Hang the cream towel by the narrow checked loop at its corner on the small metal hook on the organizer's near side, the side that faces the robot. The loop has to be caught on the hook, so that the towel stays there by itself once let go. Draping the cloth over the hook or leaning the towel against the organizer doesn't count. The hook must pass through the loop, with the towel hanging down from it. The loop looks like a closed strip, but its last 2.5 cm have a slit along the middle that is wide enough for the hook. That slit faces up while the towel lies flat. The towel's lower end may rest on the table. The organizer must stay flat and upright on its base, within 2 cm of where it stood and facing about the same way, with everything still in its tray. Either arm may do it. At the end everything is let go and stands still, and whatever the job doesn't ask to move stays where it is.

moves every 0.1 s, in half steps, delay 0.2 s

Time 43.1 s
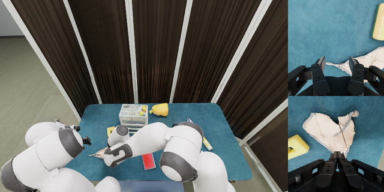C546 R434743357459591508480499402001e534620303 L386754364530595505589470535049e420612294

R588432479501492494540 L502492490495476511500
R596428480501492494540 L503492488493472510500
R580438482500494496540 L502492490496478509500
R582436481500494496540 L502492490496478509490
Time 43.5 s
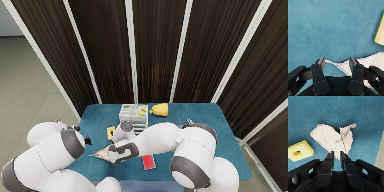C546 R444736356463593506482499402026e541614297 L387753363526596505585475547049e422611293

R586436478501494494540 L502494490495476511490
R595434478501494494537 L504494491494472513491
R579442480502494496525 L503494493496478509500
R586444483502494496514 L506494492496478509500
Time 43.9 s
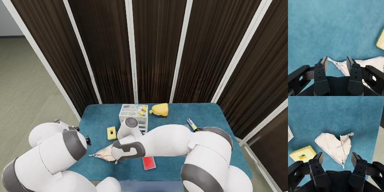C546 R454729356466594504484499401071e548609289 L387752362522597504579479558039e424610292

R592446483502494494500 L504494491495476511500
R603446484501494494500 L502496490494472513500
R585454485502494496500 L503496493496478509500
R590454484502494496500 L505496493496478509500
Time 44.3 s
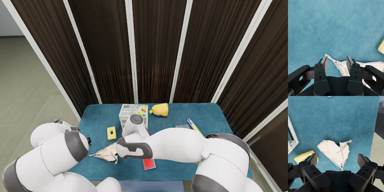C546 R464724355470595503486499401085e554607281 L388752361519598503572485568039e426610291

R594458484502494494500 L504496491498476510500
R603458484502494494500 L504498491498472510500
R587464485503494497500 L504498491499478508500
R591464485504494495500 L506500492499476508500
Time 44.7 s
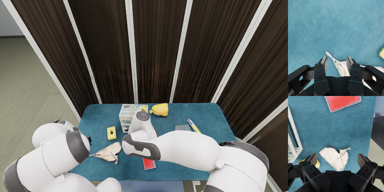C546 R476720355473596502487498401085e559605274 L389752360515599501563489577039e427609290

R596466485502492494500 L506500492500474509500
R607466485503492493500 L508502491500472509500
R590470489505492493500 L508502492501478507500
R594470489505492493500 L507502490501478507500
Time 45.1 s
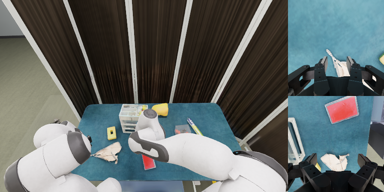C546 R487716354476597500489498401085e564605267 L390753359513599501553492584039e428609290

R598470486505492493500 L506504492500474509500
R609470486504492491500 L507506490499470508500
R589472486505494493500 L508504492499478508500
R591472485505492493500 L507504494500478509500
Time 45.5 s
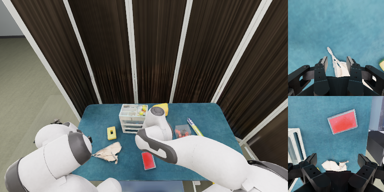C546 R499714354480598500491498400085e568605261 L391754358510599501542495591039e429609290

R594472484505492493500 L507504494500474509500
R606470483506492492500 L508506492500470509500
R587474485505492493500 L508504492501478507500
R590472484505492493500 L508504492501478507500
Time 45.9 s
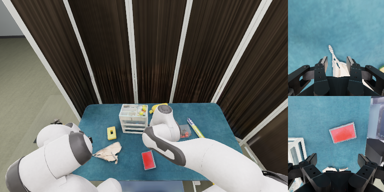C546 R511711354484599500492498400085e571606255 L392756357507600500530497595039e429609290

R592472483505492493500 L507506494501474507500
R603472484503492493500 L508506492500470509500
R584476482504492495500 L507504494501478507500
R586476483504492495500 L507506494501478507500
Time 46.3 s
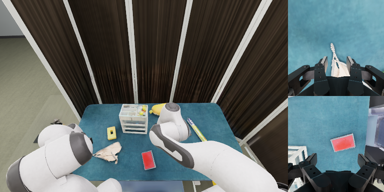C546 R523708355488599499494498400085e573607250 L394757356504600500518499598039e430609290

R589476482505492493500 L507506494501474507500
R600474480503492493500 L507508494501470507500
R582478481504492495500 L506506496502478505500
R584476482504492495500 L505504498503486503500
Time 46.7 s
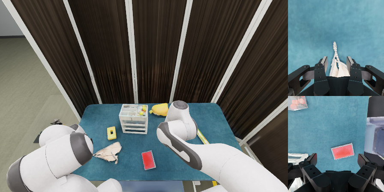C546 R535705355491600499495498400085e574609245 L395758355502600499505501600039e430609290

R587476481505492493500 L502502501503494503500
R596476480503492493500
R576478481504492495500
R571480481504492495500
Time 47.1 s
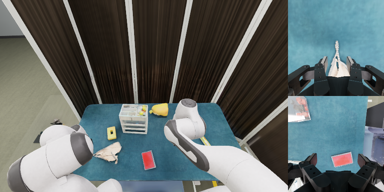C546 R547703355495600499497498400085e575610242 L395759354501600498499502600039e430609290

R563480481504492495500
R559482480504492495500
R554482482503492497500
R547482481503492497500
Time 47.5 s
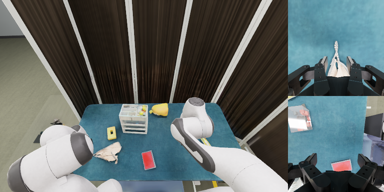C546 R556701354498600499498499400085e575611239 L395759355500600500499500600039e430609290

R538484484503494499500
R531484483503494499500
R527484483503494499500
R526484485503494499500
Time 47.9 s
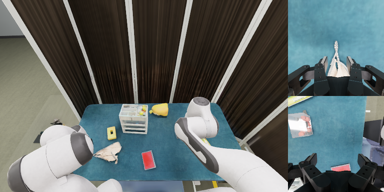C546 R562700354499600499499499400085e575611238 L395759355500600500499500600039e430609290

R528484486503494499500
R528482486503494499500
R523482486503494499500
R517484486503494499500
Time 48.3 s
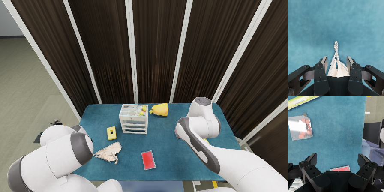C546 R564700354500600498499498400085e574612238 L395759355500600500499500600039e430609290

R513484486504494500500
R510486487504494500500
R508486486504494500500
R508486486504494502500
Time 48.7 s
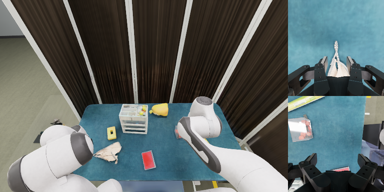C546 R565699354500600498499498400085e574612237 L395759355500600500499500600039e430609290

R508490486
R505494489
R501500492
R498506495
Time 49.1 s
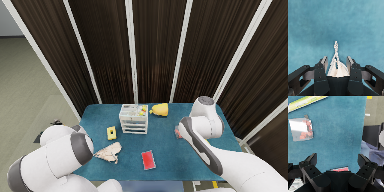C546 R567697353500600500501500400085e574613235 L395759355500600500499500600039e430608290

R497508497
R497506501
R497502503
R498500506
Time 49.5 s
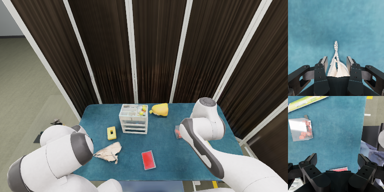C546 R567698351500600500502500400085e574614233 L395759355500600500499500600039e430608290

R498500506
R498500506
R498500506
R498500506
R497500503
R497500503
hold
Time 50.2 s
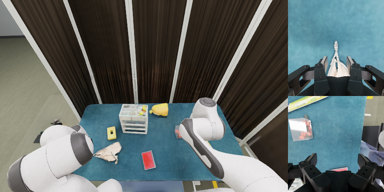C546 R567698352500600500502500400085e574614233 L395759355500600500499500600039e430609290

hold
L499518497500498500500
L496530498
L496534498500496500500
L497542503
L499546508
L500548511
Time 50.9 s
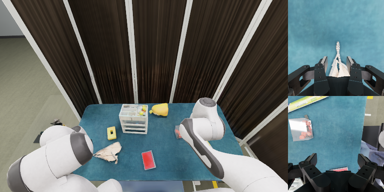C546 R567698352500600500502500400085e574614233 L395760353499600500498500600039e429609291

L500548511502498496500
L497546512
L497544512
L496542514
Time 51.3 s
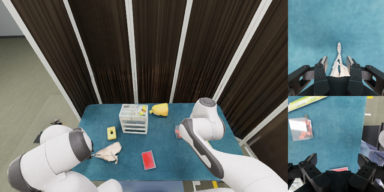C546 R566698352500600500502500400085e574614233 L395763353499600500497500600039e427610293

L496538514
L495532515501498498460
L495528515501498498460
L495524517501500498461
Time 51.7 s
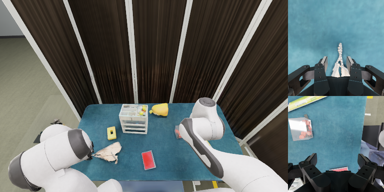C546 R566698352500600500502500400085e574613234 L395766352499600500497500600039e425611295

L495522517501500498477
L495522517501500498490
L495522517501500498489
L496522514499500497489
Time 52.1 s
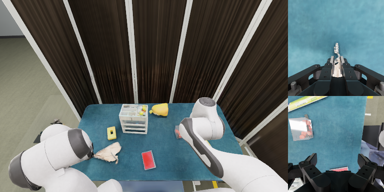C546 R566698352500600500502500400085e574613234 L395766353499600500496500600011e425611296

L498520510
L500516504
L502516501
L502516501
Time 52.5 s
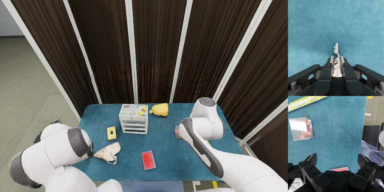C546 R566698352500600500502500400085e574613234 L394767355499600501496499600011e424612297

L502516501
L503516499
L503516499
L503516499
L503516499
L503516499
L503516499
L503516499
L503516499
L503516499
L503516499
L503516499
L503516499
L507496499499508497490
L511474500499516497490
L515450500499524497490
L519424497498530499490
L517410492498530499490
L513404486500528500490
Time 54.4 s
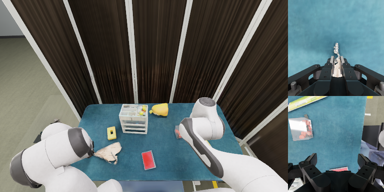C546 R566698352500600500502500400085e574613234 L396765357500600500505500600011e426611295

L509424480500520500490
L508448477500512500490
L507470473499506497490
L510484472
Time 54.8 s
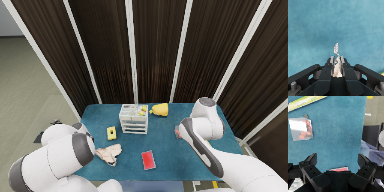C546 R566698352500600500502500400085e574613234 L396755358498600501515500599011e432608290

L509488474
L508486475
L505486478
L503486484
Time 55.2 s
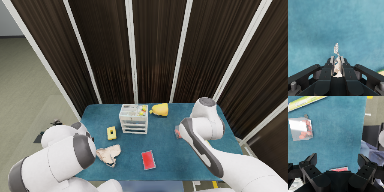C546 R566698352500600500502500400085e574613234 L397755357500600500516500599011e433607287

L501488492
L502494496
hold
L501502503
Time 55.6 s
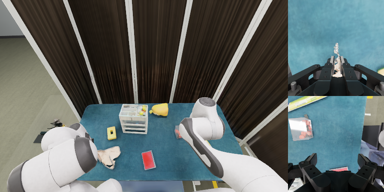C546 R566698352500600500502500400085e574613234 L398752354500600500517500599011e435607285

L500504504
L500504504
L500504504
L500504504
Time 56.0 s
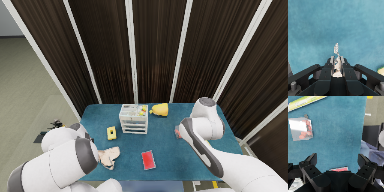C546 R566698352500600500502500400085e574613234 L398752354500600500517500599011e436606284

L500504504
L500504504
L500504504
L504486506500514500490
L508466506500530500490
L513446506500542500490
L515426505500548500490
L520414504501552503490
L521408502503554503490
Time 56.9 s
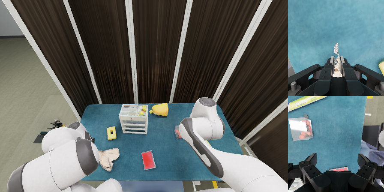C546 R566698352500600500502500400085e574613234 L399749355502600499535500594011e438606282

L522408499503554503490
L521412496503554503490
L521414496504554502490
L520418498504552502490
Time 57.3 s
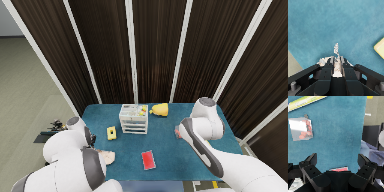C546 R566698352500600500502500400085e574613234 L402737356501600499560501580011e445605273

L522422501502552501490
L523424503502552501490
L525430507502554501490
L529434508504554502490
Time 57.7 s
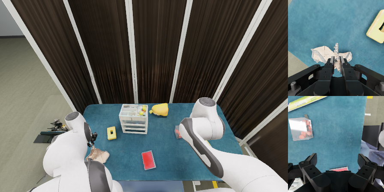C546 R566698352500600500502500400085e574613234 L405727357501600499580500560011e450605265

L530442511504554502490
L534446512504552502490
L535452515511550500490
L538456519519548497490
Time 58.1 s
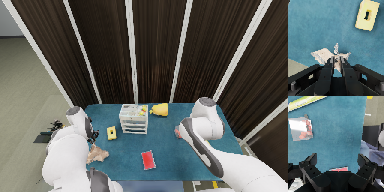C546 R566698352500600500502500400085e574613234 L409719359501600500594500535011e452605260

L541460522527546494490
L542466523531544494490
L545474526533544495490
L550482526535544495490
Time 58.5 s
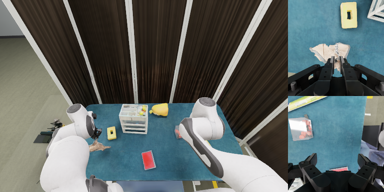C546 R566698352500600500502500400085e574613234 L415713364505600508599494510011e452606256

L553488527535544495490
L556492531535542495490
L557494534533542495490
L557494534533544495490
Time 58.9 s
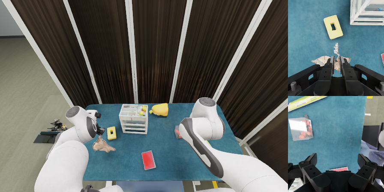C546 R566698352500600500502500400085e574613234 L423711370513597522598491485011e449606252

L557496535533544495490
L556498537533544495490
L558500538531542494490
L557504540530542496490
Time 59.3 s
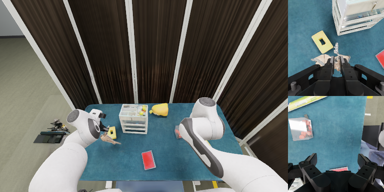C546 R566698352500600500502500400085e574613234 L432710376523591533591491460011e444607250

L557508540530542496490
L555512539530542496490
L561514535531532489490
L564514532531524485490
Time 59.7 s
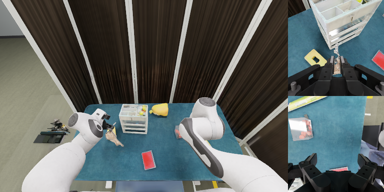C546 R566698352500600500502500400085e574613234 L442709381536583542579496439011e438607252

L573514527534514478490
L579514519535506474490
L580518511534504471490
L580520502534502471490
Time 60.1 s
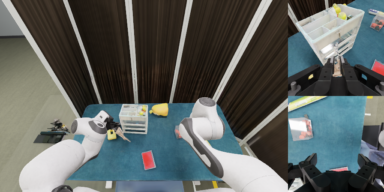C546 R566698352500600500502500400085e574613234 L454708385552568553572499431011e430607256

L562532503527494477490e471502551
L545544506524484480490e496496559
L521558511514476487490
L505564513507474494490
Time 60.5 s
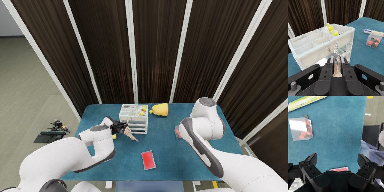C546 R566698352500600500502500400085e574613234 L465710386559547566574500433011e425607261

L494564513501476498490
L494556513500480500490
L496550509500484500490
L497542507498486499490
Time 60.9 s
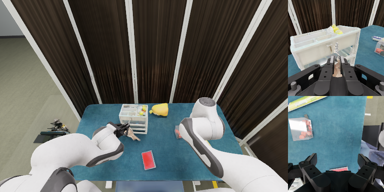C546 R566698352500600500502500400085e574613234 L466717388550542576583501445011e428606267

L498540506498488499490
L498536504498490499490
L499536502498490499490
L499536502498490499490
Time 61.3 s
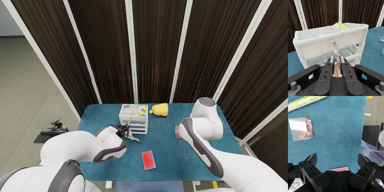C546 R566698352500600500502500400085e574613234 L465720389544540580587500451011e431605272

L501532498
L502526496
L502522496
L502518496
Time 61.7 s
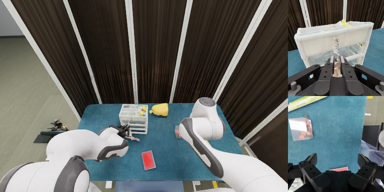C546 R566698352500600500502500400085e574613234 L465723390541540582589500455011e433605274

L502516496
L502516496
L502514496
L502512496
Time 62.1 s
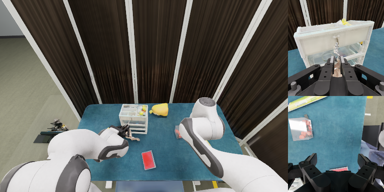C546 R566698352500600500502500400085e574613234 L465723390541540582589500455011e434605275

L501506498
hold
hold
hold
